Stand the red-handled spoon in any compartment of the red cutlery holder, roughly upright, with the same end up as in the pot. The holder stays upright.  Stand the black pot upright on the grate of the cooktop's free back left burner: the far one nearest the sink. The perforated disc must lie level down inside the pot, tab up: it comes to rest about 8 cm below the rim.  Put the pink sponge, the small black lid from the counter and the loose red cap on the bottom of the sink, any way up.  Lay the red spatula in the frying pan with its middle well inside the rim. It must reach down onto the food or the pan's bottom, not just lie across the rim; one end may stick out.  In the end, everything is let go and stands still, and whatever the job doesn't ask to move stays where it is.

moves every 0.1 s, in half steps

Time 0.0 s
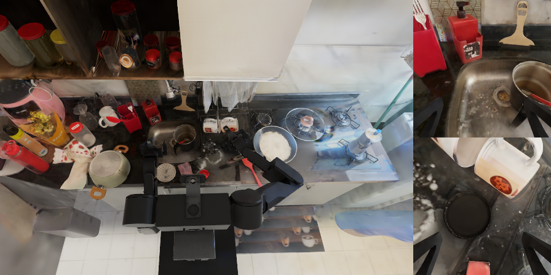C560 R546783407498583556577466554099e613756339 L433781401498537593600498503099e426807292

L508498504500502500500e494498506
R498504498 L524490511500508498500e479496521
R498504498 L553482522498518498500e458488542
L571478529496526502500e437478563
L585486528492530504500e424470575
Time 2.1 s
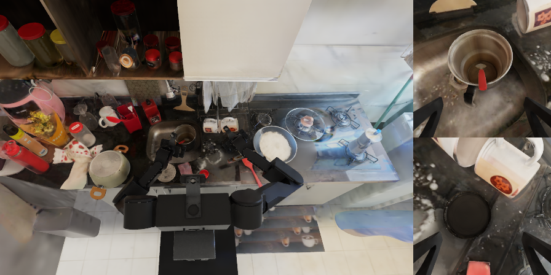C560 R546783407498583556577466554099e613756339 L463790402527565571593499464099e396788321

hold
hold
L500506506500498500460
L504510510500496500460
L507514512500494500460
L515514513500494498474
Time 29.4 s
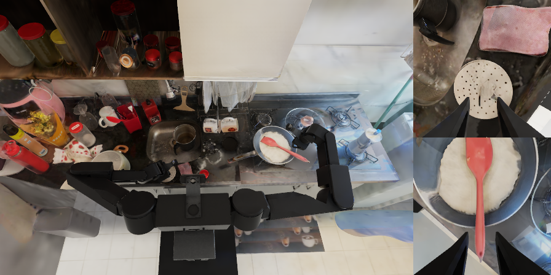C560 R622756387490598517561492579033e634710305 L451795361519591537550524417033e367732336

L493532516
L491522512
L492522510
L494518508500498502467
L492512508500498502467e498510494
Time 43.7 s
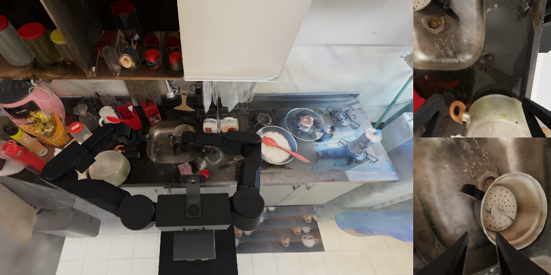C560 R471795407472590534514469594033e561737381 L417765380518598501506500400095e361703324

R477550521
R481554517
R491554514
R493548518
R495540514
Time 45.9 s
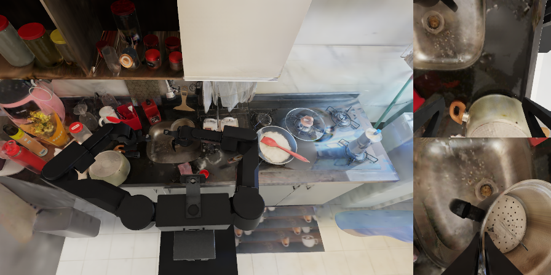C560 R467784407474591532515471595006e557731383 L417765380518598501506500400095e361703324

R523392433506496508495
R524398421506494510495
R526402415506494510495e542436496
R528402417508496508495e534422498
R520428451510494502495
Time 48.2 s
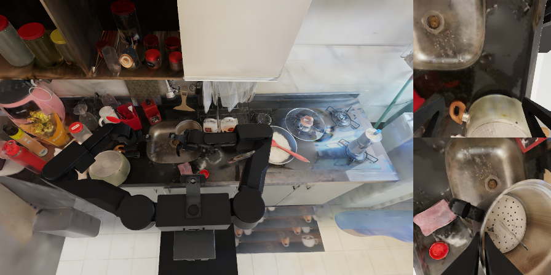C560 R479757387469589532515471594006e572716381 L417765380518598501506500400095e361702324

R536464500e537430484
R536466500506500498495
R544470492 Le502486500
R560460493e560446465 Le504484500
R540466504e539440470
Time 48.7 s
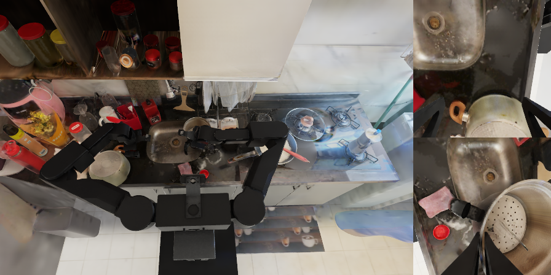C560 R489749386468589532516472595006e583703375 L417765379519598501506500400095e361701324

R542470506508504498495 L500504500
R552482496
R568476493
R548476506e548464458
R544480508e542464458
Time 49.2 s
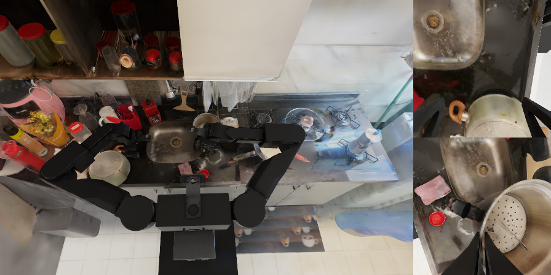C560 R502740386469588536517468593006e597695365 L416765379518598501506500400095e361701324

R558486503
R578490504
R554492508498508502495
R546492508 Le504488500
R554496505e542492450 Le504486502
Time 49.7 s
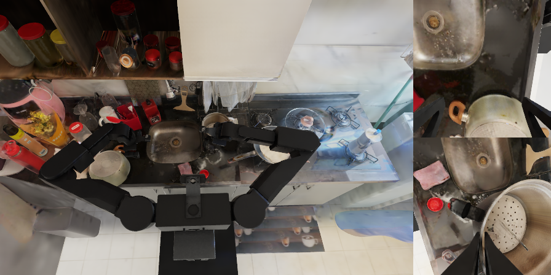C560 R514739386469589534516469594006e606693356 L416765379518598501506500400095e362700323

R577492514e557494433
R559494515502508498495 L504500500
R551502514498508500495 L504502498
R559506513 L504502498
R581502520498508502495
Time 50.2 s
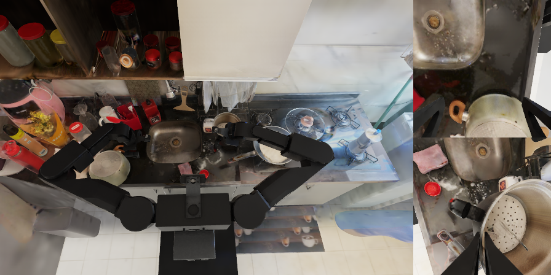C560 R530738386469589534514468594006e618694342 L416765379518598501506500400095e362699324

R559500521500510502495
R553500518500508502495 L516508497500508502500
R559502513 L532512495502518502500
R583502520500508502495 L545518490500524500500
R561500523500510502495 L529514489498516500500
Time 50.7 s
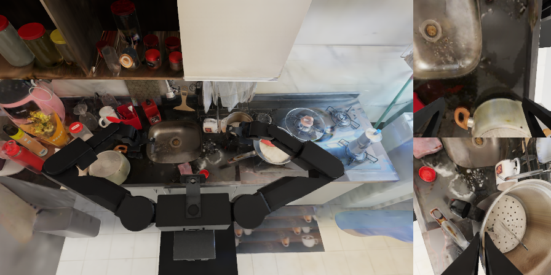C560 R545737387469588535517469594006e625697330 L422767379516599500495501400095e364699328

R555502523500508500495 L524516491498514500500
R561504521 L530516493500518500500
R581504526500508500495 L543520490500522500500
R565502527500512502495 L530514491500514500500
R559504529498508502495 L528512491498514498500
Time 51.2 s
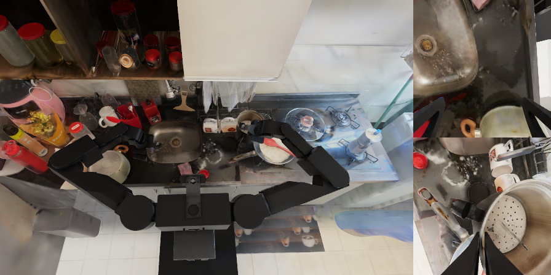C560 R557737390469588536519469593006e629699322 L428771377515599498482501402095e366700334

R565508527 L532516491500518500500
R580508536500508500495 L543520490500524500500
R565508529500512500495 L531512489498516498500
R559512531498510500495 L526512493498514500500
R560516535 L530516493500518500500
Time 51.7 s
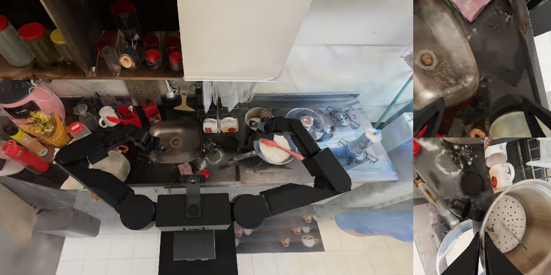C560 R569737394469588536516467593006e630700318 L434774376514599496468501405095e370702339

R576516546496508500495 L543522490500522500500
R556514535496510502495 L531514489498514498500
R550518538496508500495 L526512491500514498500
R554520545 L530516493502518500500
R569520559496508500495 L545520486498524500500
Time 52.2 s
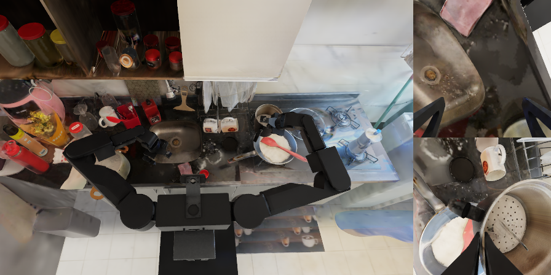C560 R584739403469588536518468593006e630701320 L443778374512599495451501413095e375705347

R542512546498508502495 L533512489498516498500
R528512551498506500495 L528512493500514498500
R525518561 L528516493500518500500
R530520579 L543522488498522500500
R522516553496506502495 L530514493500514500500
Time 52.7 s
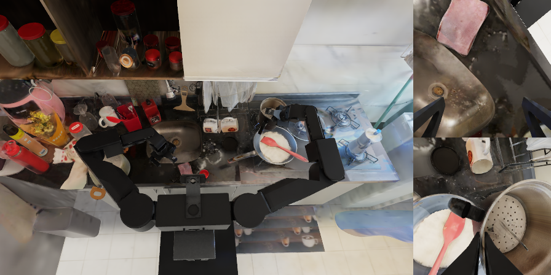C560 R591740414470588537518467593006e627700328 L450782373510599494439501421095e381708354

R513518555496506502495 L528512491498512498500
R505520566 L530514493498518500500
R500522586 L543520490498522500500
R493518556 L530514497500512498500
R500528550498506502495 L528514497500512498500
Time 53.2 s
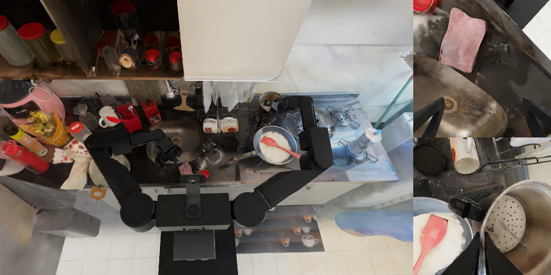C560 R592743429470588537519468593006e620701342 L458785370508599492427501432095e388712361

R501540558 L534520496500518500500
R501542560498506500495 L544522492498520500500
R484550541 L544522494498522500500
R491554520 L538520500500520500500
R502552510 L540520502500514500500
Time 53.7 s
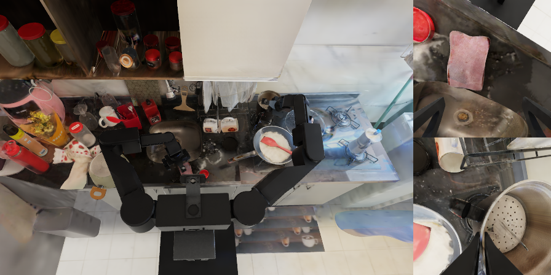C560 R592752438470588538521467592006e615705350 L468790367505599491414500449095e398717368

R502536506e492500510 L524514503498506500500
R498530504e492496508 L516510507500504500500
R504526502 L516512509500506500500
R500526502 L522512503498506498500
R498530500 L520512503498504498500e522498511
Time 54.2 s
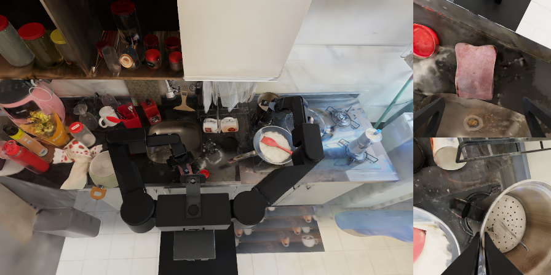C560 R593756439470587538522467592006e615705350 L473792366505599490410500457095e403720371

R496534498 L514510505500504500500e520490509
R498532498 L508508504502504504500
R496530498 L512504507502504502500
R496524500 L508506508500504502500
R496520500e494498508 L506506508
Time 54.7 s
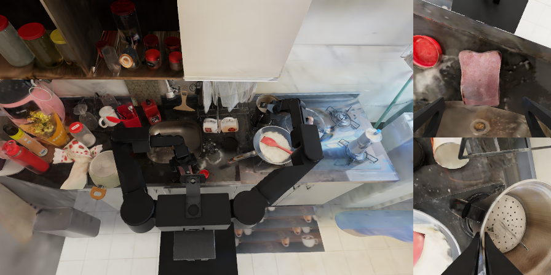C560 R592761439470587538522468592006e615707350 L476793366504599490407500463095e407719373

R498514500e494496506 L503504512e504492502
R500508500 L499502512e500490500
R500510500 L496502510
R500510500 L498498510
R500510498 L500500510
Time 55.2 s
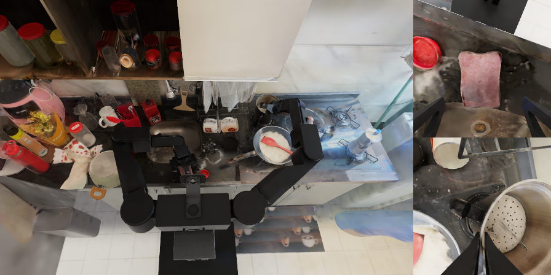C560 R592761439470588538522468592006e615706351 L476794366504599489407499463095e408719373

R502508498 L498500510
R500506500 L498500506
R500504500
R502504498
R502504498
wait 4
L502530500
L504560498
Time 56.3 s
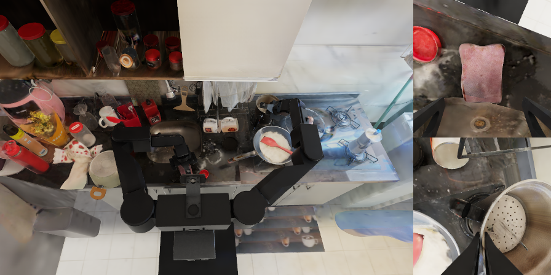C560 R592761439470588538522468592006e615706351 L475797369503600492407500462095e408720373

L506556490
L511546480494500498500
L512540495e512520503
L512532493e514510505
L505526484
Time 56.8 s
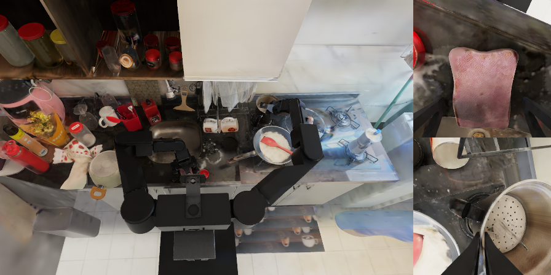C560 R592761439470588538522468592006e615706351 L475806368503600492408500461095e409728373

L507518488
L507518488
L507514488498502498460e510500504
L508508490498502498460e510496504
L502502490498504502464
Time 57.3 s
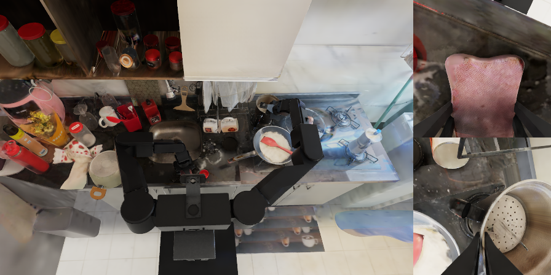C560 R592761439470588538522468592006e615706351 L476810367504599490408500460061e410729373

L506498492500504500484
L508498492500504500484
L506498492498504498484
L506452494
L502408498
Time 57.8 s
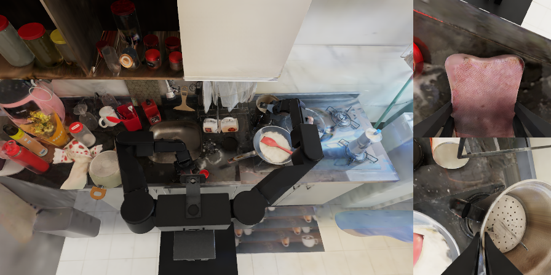C560 R592761439470588538522468592006e615706351 L476808365504599488408498460062e410727373

L500410508506504500490
L498444504506502500490
L497484488
L495494486
L496496492e502486500
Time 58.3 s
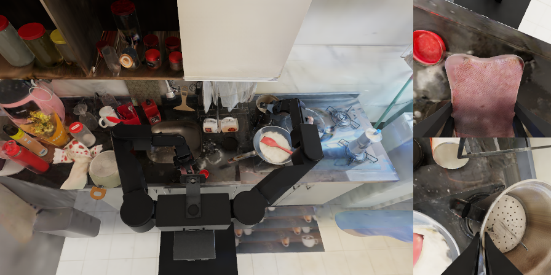C560 R592761439470588538522468592006e615706351 L477794367504599490408500460062e410714374

L496496492e502486500
L496498496
L498500494
L498500494
L500500494
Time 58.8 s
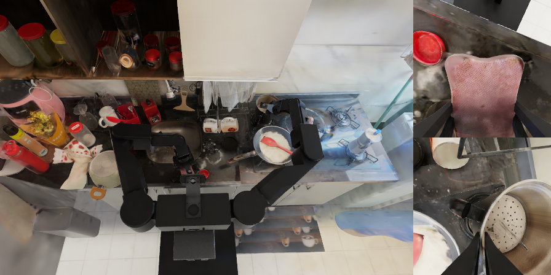C560 R592761439470588538522468592006e615706351 L476793367504599490408500461062e411712374

L500502496
hold
hold
L481504521
L464508546500496500490
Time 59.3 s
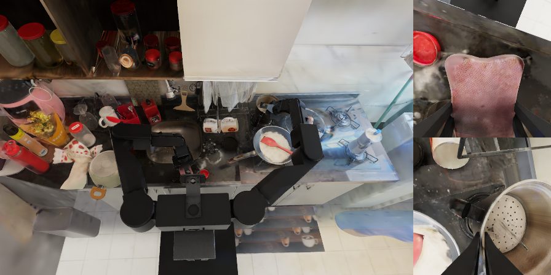C560 R592761439470588538522468592006e615706351 L475794368503600491406499465062e410713374

L459508564498486498490
L466508552500484498490
R500500500500500500525 L468508549498484498490e476492489
R502500500500500500525 L461508556498488498490e478486489
R500498500500500500519 L442506575502484504490
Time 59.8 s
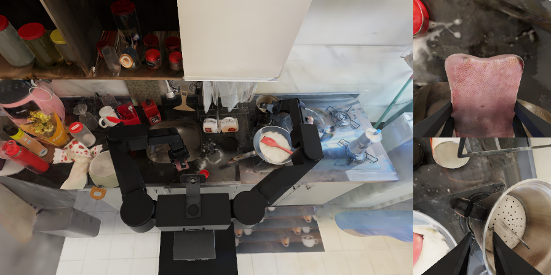C560 R592761439470588538522468592027e615706351 L467797379504599489408500461062e405715371

L457502554502484502490
L466502550502484498490
Re496488502 L459506556500488498490e492468494
R500498500e496486502 L445510572500484500490e496456496
R502494498 L443502553502488508490
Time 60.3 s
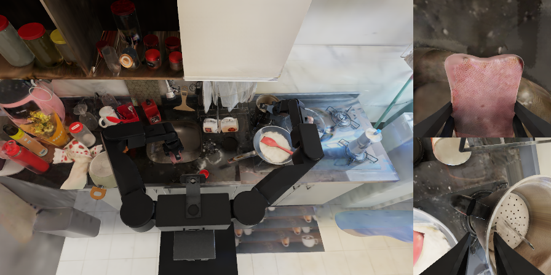C560 R592763439472589537522469592028e614705351 L458798390504599490410499457062e403711370

R498490500 L455500554502486502490
R500490500 L453506556500488498490
R500488500 L434508577504484504490e502472498
R502492500 L449500556504484502490e502476498
R506480492 L449504556504486504490
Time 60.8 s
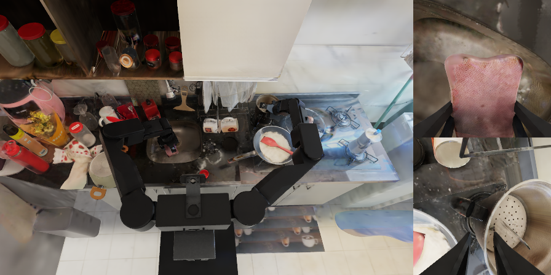C560 R592761438471588537521469593028e614704351 L451800401506599489412500452062e404707370

R511466482498500502500 L453514558502490500490
R517454479 L437520573504486504490
R521470489 L458508552504488502490
R513480479496504500500 L466520544504492504490
R506480464488504501500 L468538545e508538506
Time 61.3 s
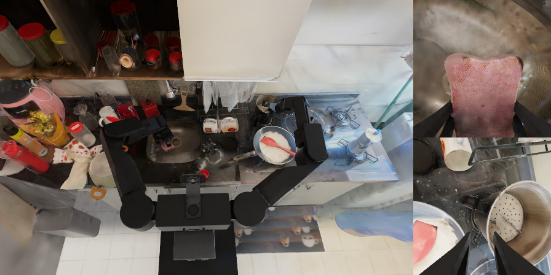C560 R592754435469588535522471593028e616702348 L443803410506599491414501449062e405707371

R508470458488504501500 L453552554502492502490e510552508
R508480452486508501500 L462568534498488498490
R501492442480508501500 L465568530500492500490
R495500438478504499500e505462474 L468566533500494502490
R498502464488502497500 L473546521500494504490
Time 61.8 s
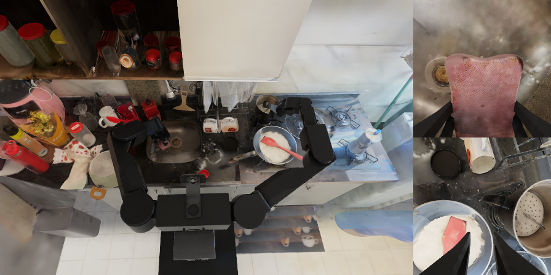C560 R590748422468592522525486596028e618694342 L435818419506599491415500447062e409719373

R492504462488502497500 L475552515502494504490e504552500
R482506449482506501500 L481562515e506562498
R484504453486502499500 L492562508498490496490
R476508459490500500500 L494552502498494500490
R466510458490502500500 L493540512
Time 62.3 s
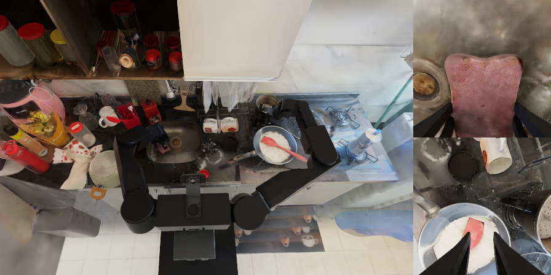C560 R584748413469594514528495596028e619690339 L433830420506599491415500447062e411730373

R460510454490498500500 L491530512
R460510458492498500500e513514485 L490526506
R462512466494498498500e513518489 L492520502
R457512470496496504500 L494512504
R463516474496496502500 L494506506500496500525e496514496
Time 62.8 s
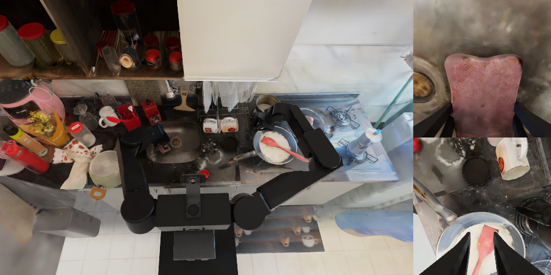C560 R574748406471595510525498597028e621691336 L432834421505600492415500447064e413733374

R467518476496498500500 L494504506500496500525e494514496
R471516479 L498504502500494498519
R473516479496498500500 L492502502
R479514483 L492472504
R481512485496498500500 L492442504
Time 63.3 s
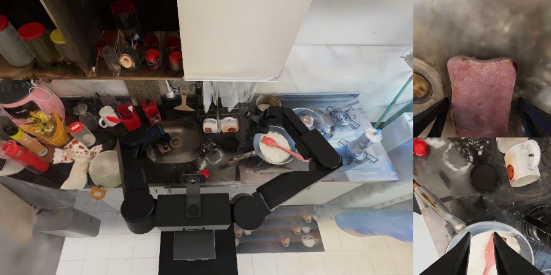C560 R568750402471595508524499597028e621691336 L432833420504599490416498446085e412732373

R484512489 L500434504
R488512491 L496422510
R488512489498500498500 L496426500
R488512489 L498436498
R488510489 L498432500
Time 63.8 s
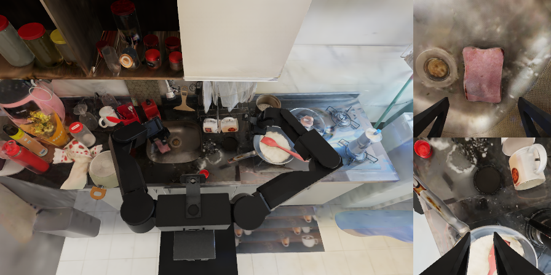C560 R565750400471596507523499597028e621691336 L432817421503600491415498447085e408721373

R488510493 L498426498
R490510494 L496432500
R492510494 L496438504
R492510496 L496448498
R494508496 L496454498
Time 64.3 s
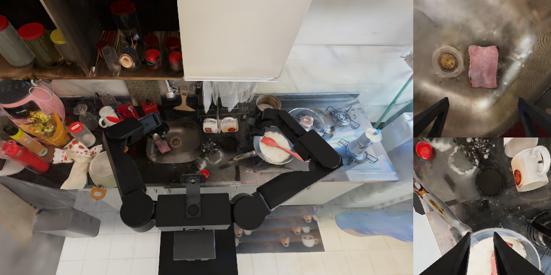C560 R563751399472596507523500597028e621691336 L432803422504600492415499447085e405712371

R494508498 L494458500
R494508498498500498500 L494466498
R496508498 L494478498
R494508498 L494482498
R494508498 L492482496
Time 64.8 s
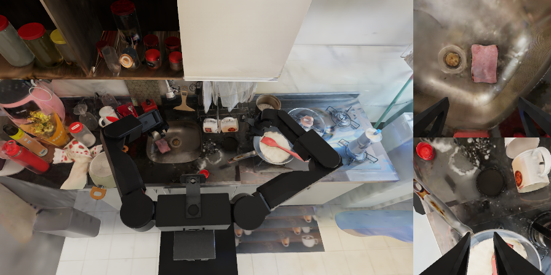C560 R562751399472596507523500597028e620691337 L433798422504600492415499447085e404708371

R494508496 L492478498
R492508496 L492476500
R494508498 L492480500
R492508498498498498500 L492486498
R490508496 L490488496
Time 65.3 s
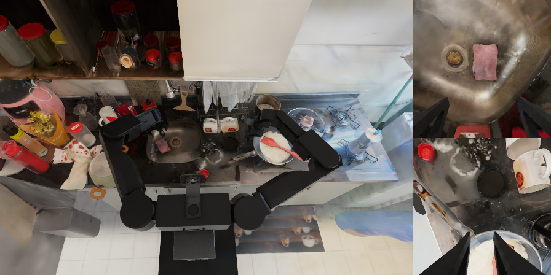C560 R561751398472596507522500597028e620691337 L433794422505600492415500447085e404706370

R492508498 L490490496
R496508498 L490492498
R498508500 L490494498
R498508500 L490496496
R498508500 L490494498
R498508500 L490496496
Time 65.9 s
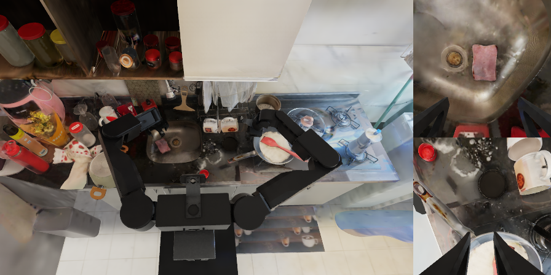C560 R560751398472596507522500598028e620691337 L433794422505600492416500447085e403706370

R500506500 L492496500
R502504498
R502504498
hold
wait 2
L525500481500498498495
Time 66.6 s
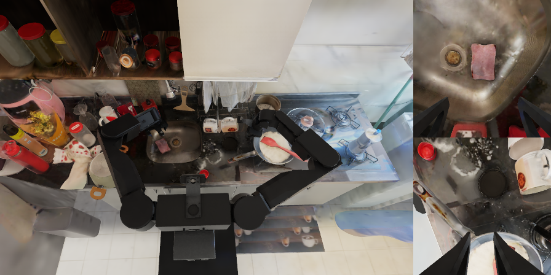C560 R560752398473596506522500598028e620691338 L432793421505600492416500446085e403706369

L548500462498496498495
L566502451496500494500
L571508447496502496500
L569516443494502496500
L571514445496500494500
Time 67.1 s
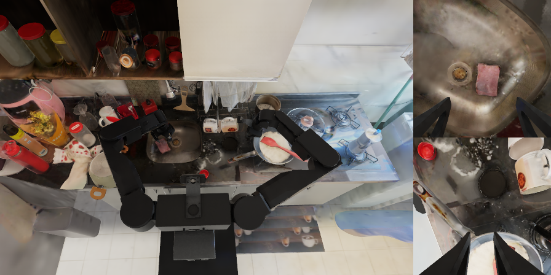C560 R560752398473596506522500598028e620691338 L444792410506599491419499441080e400710369

L571510447
L575510447496502494500e510534506
L575510447494500494500e516530509
L562506459
L576504455496500494500
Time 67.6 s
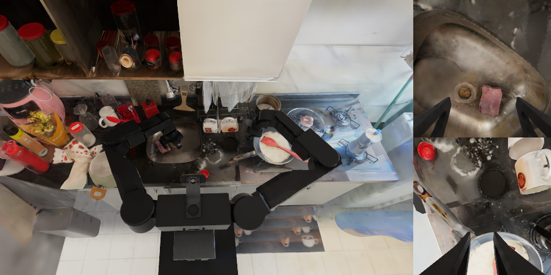C560 R560752398473596506522500598028e620691338 L459792398509599489421500438080e400718369

L574518453496500496500
L566514457498498500500e545454524
L558510451e551442524
L554500456504506506500
L566506449500502500500
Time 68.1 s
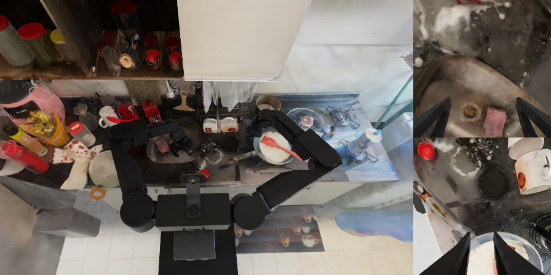C560 R560752398473596506522500598028e620691338 L474793387512598488425501434080e408712373

L563512443
L563508445498506502500
L567502447498504500500
L565504447498502500500
L559504447
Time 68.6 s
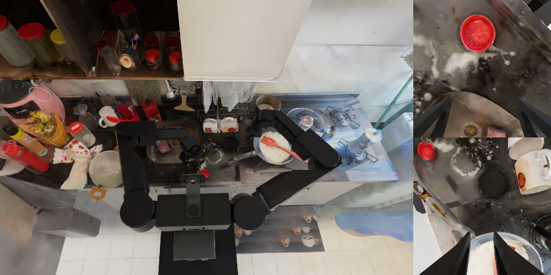C560 R560752398473596506522500598028e620691338 L489794375513598486427500431080e417711376

L540504462
L536504468498504500500
L535504474
L535504472
L531504471498504500500
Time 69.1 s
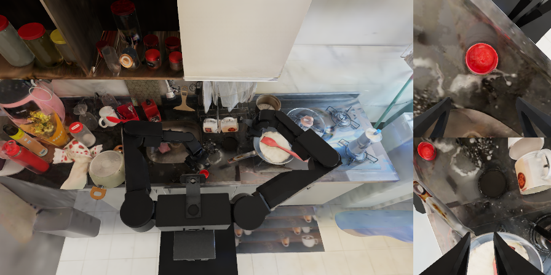C560 R560752398473596506522500598028e620691338 L495794370514598486428500431080e423712378

L525506475
L521506479
L521506477
L521506479
L519506479498502500500
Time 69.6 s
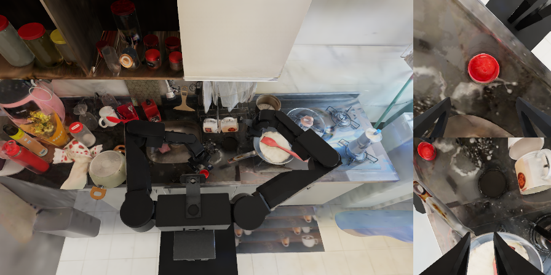C560 R560752398473596506522500598028e620691338 L499794367514598486428500430080e426712378

L519506479
L515506483
L513506487
L511508488
L508508490
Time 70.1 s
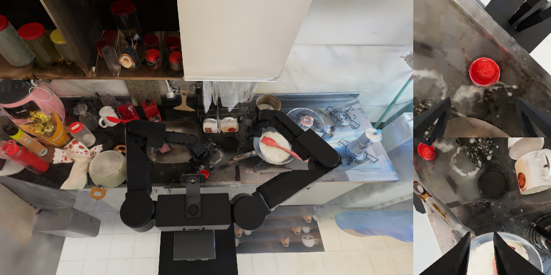C560 R560752398473596506522500598028e620691338 L500794366514598486428501431080e427712379

L509508488
L506506492
L502506496
L502502498
hold
